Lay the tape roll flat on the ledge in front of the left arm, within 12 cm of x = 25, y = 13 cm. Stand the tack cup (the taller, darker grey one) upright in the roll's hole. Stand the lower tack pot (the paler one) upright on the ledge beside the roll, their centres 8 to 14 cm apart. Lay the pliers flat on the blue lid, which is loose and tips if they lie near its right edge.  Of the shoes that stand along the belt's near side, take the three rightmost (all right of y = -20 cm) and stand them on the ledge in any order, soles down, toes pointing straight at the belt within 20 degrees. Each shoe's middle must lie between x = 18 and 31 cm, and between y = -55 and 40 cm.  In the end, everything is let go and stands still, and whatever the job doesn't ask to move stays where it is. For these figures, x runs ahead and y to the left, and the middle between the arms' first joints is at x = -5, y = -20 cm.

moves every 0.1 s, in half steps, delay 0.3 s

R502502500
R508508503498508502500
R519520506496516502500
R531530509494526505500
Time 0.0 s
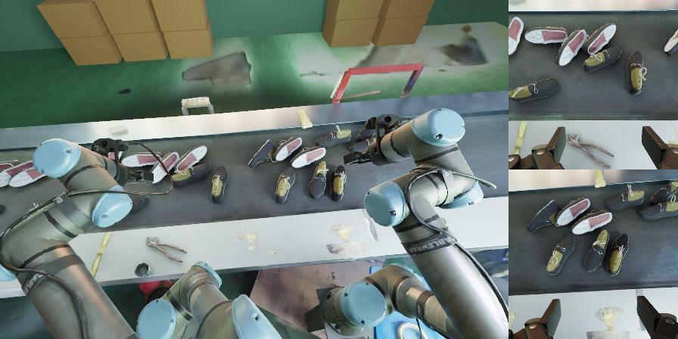C551 R583641369496587548600501506087 L398646358497589546600499507088

R543542507493534505500
R553550508491542507500
R563560505489550509500
R575568504487556512500
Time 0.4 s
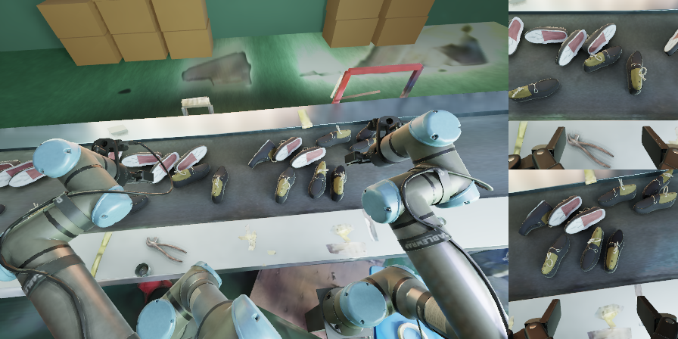C551 R585644370499588547600502498087 L398646358497589546600499507088

R584578496487562512500
R591584490487568512500
R598590481487574510500
R604594472487580510500
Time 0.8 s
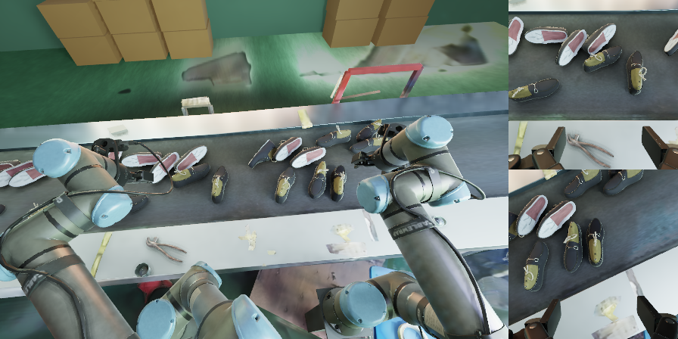C551 R598655371508592539593507464087 L398646358497589546600499507088

R608602460487584510500
R611604447489588509500
R611606433489592509500
R608608421489594507500
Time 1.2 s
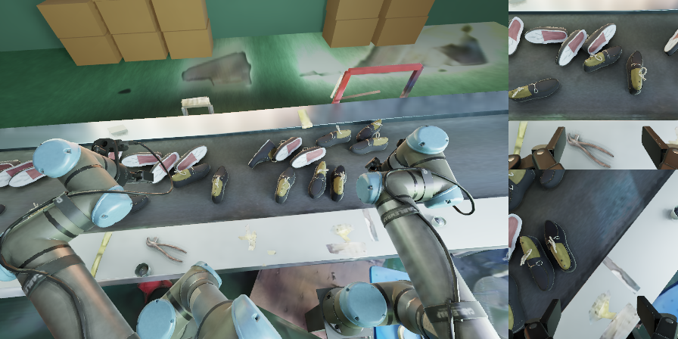C551 R616672367517595525566508425087 L398646358497589546600499507088

R604610408489596505500
R597608396488596503500
R587606383488598503500
R576604375488598501500
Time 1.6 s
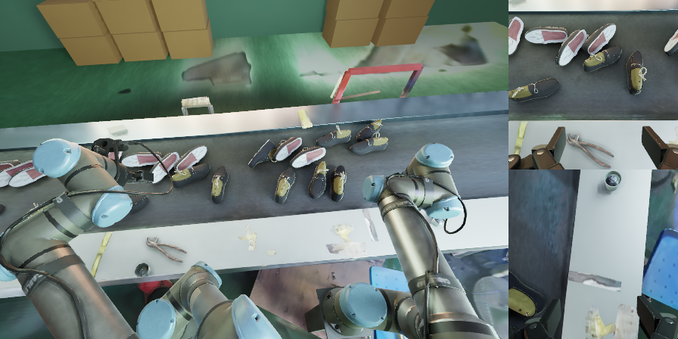C551 R633689357521597509521505402087 L398646358497589546600499507088

R567602366488596499500
R555596363488594497500
R540592359488592497500
R526586358485590496500
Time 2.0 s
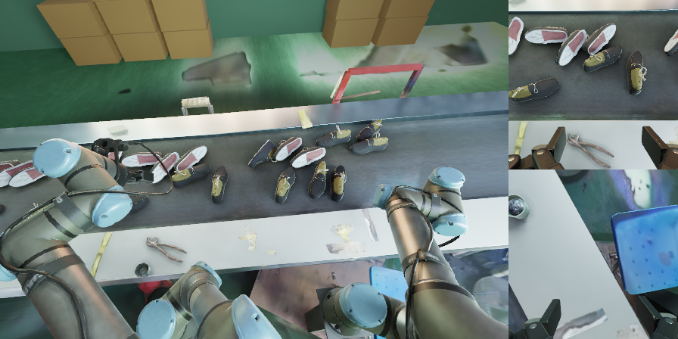C551 R651710334517598487454496411087 L398646358497589546600499507088

R514582359485586496500
R505574363485582496500
R493568370485576496500
R484560379483572494500
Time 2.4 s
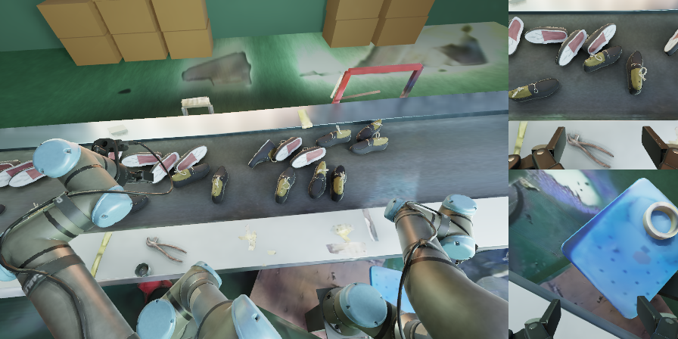C551 R658727308507596471413492452087 L398646358497589546600499507088

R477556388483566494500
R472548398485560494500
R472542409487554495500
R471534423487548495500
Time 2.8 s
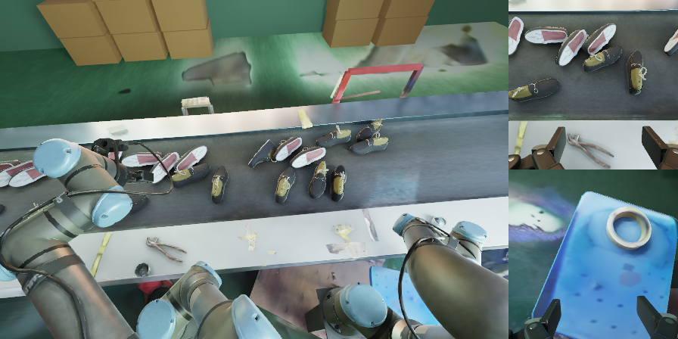C551 R657739285494592462400493499087 L398646358497589546600499507088

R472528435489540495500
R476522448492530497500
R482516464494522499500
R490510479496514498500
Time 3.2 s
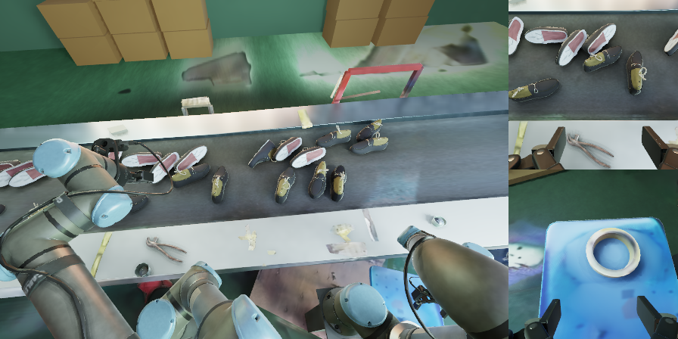C551 R652746269483589458405497532087 L398646358497589546600499507088

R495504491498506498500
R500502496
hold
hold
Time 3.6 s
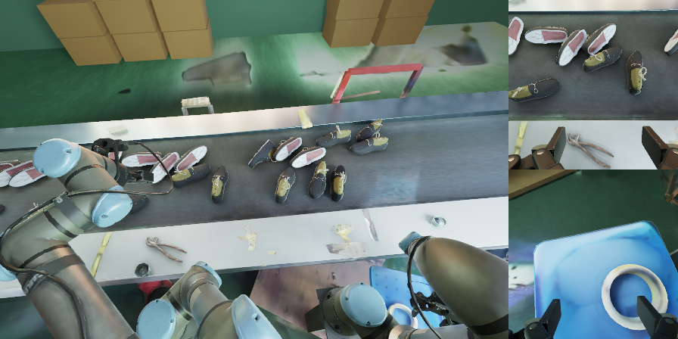C551 R649749263479588457410500544087 L398646358497589546600499507088

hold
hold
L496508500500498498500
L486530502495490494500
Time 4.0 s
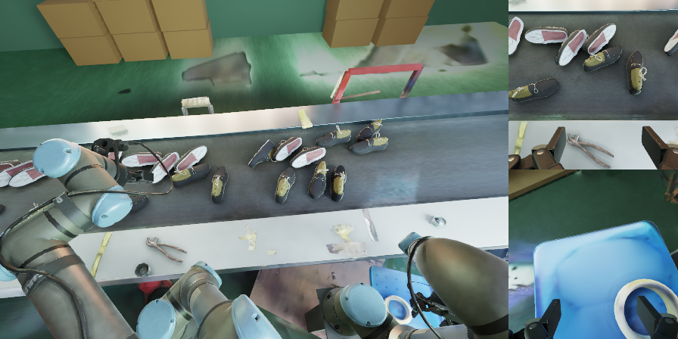C551 R649749263479588457410500544087 L398646358497589546600499507088

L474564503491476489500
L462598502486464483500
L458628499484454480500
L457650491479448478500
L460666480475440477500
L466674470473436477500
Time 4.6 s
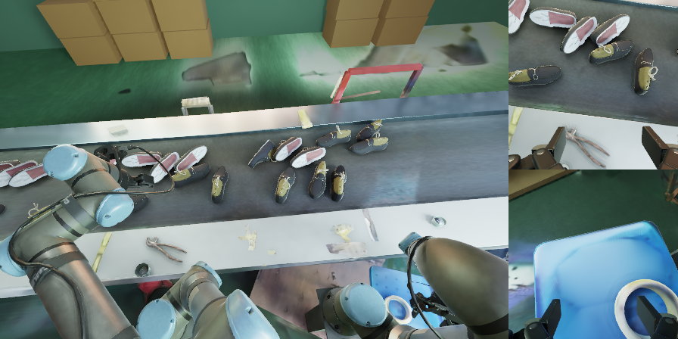C551 R649749263479588457410500544087 L393658358497591541597493523088

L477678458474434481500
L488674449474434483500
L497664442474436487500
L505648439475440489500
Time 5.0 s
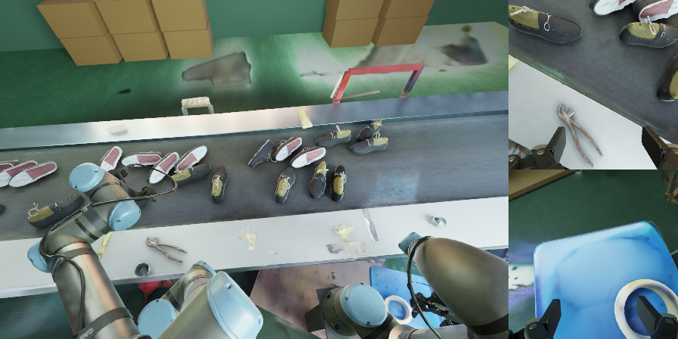C551 R649749263479588457410500544087 L387684355498596528583486554088

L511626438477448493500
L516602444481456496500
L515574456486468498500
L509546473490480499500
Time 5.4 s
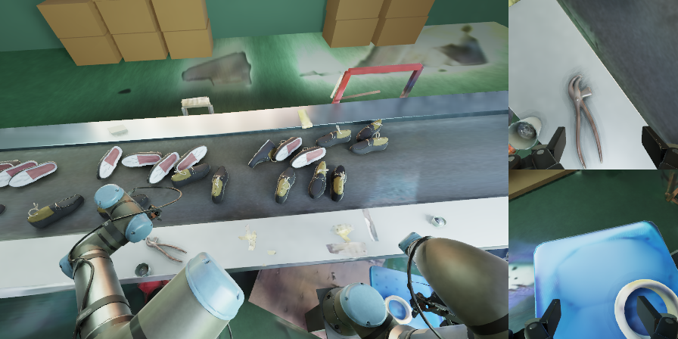C551 R649749263479588457410500544087 L386717344499600509550493586088

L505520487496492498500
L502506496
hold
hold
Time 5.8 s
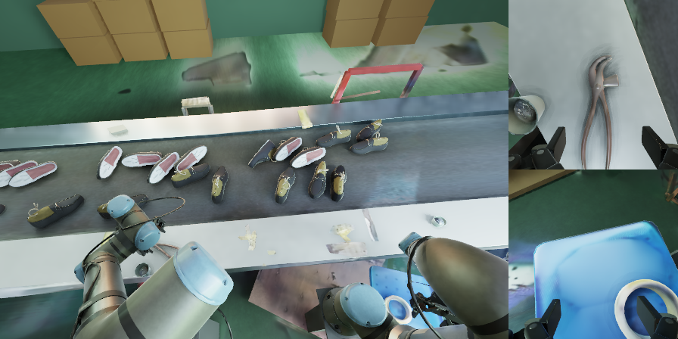C551 R649749263479588457410500544087 L388729337500600500533500594088

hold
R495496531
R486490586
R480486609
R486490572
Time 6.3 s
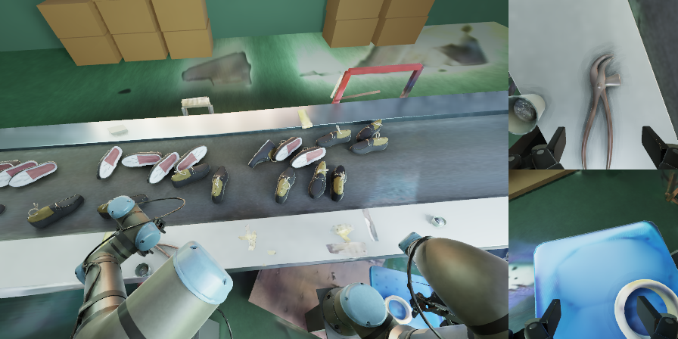C551 R649749263479588457410500544087 L388729337500600500532500595088

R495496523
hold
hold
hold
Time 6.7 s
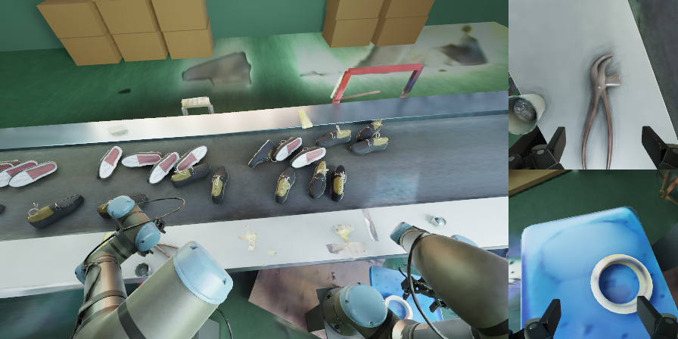C551 R646748277479588457410500544087 L388729337500600500532500595088

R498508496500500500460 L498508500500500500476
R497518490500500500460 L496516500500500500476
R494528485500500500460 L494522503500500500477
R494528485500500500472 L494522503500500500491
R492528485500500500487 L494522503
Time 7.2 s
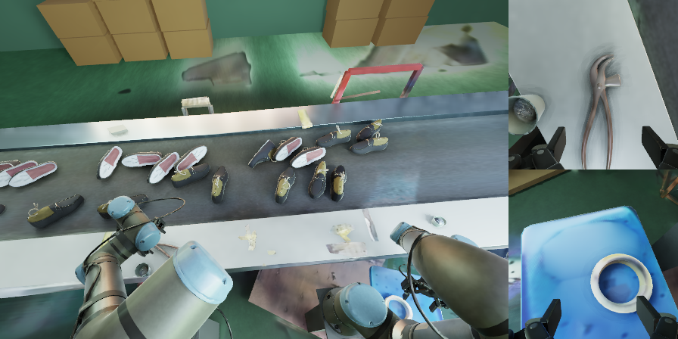C551 R646748277479588457410500544079 L388730337500600500532500595080

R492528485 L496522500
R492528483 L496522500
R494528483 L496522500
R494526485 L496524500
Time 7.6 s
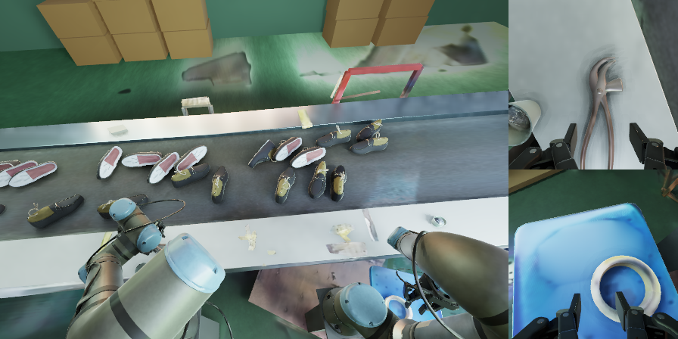C551 R645753274479588458410500544044 L387734337500600501532500595064

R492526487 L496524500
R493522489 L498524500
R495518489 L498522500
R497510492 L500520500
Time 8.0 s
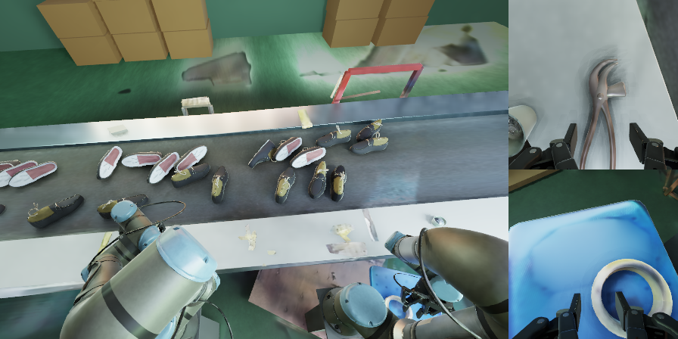C551 R644758272479588458410500544044 L386738337500600501532500595064

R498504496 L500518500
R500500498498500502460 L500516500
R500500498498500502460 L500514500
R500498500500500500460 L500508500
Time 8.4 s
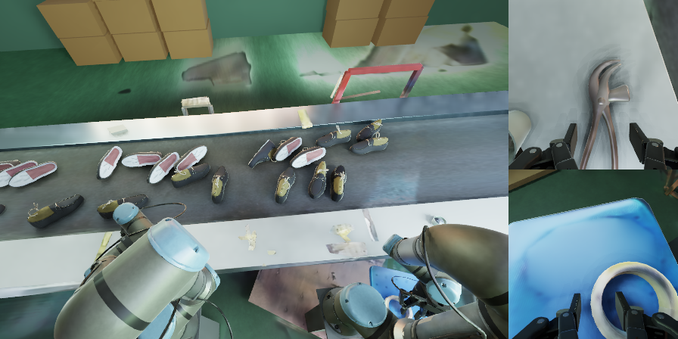C551 R643761270479588458410500544044 L386741337500600501532500595064

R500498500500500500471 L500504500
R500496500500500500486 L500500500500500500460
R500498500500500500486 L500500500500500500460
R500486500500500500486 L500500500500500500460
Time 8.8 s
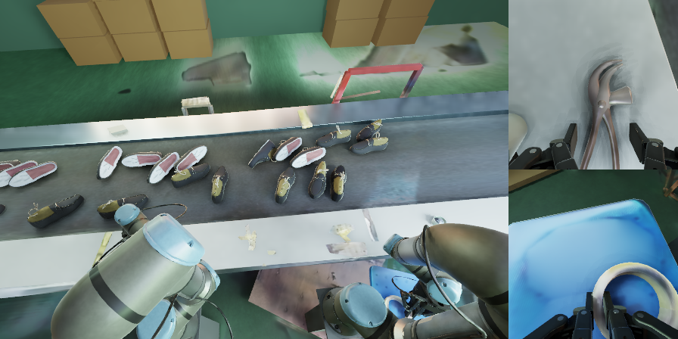C551 R643761270479588457410500544014 L386743338500600501532500595064

R500476500 L502500500500500500460
R500466500 L502498498500500500466
R502468502 L502498498498500500466
R502478502 L500498500498500500466
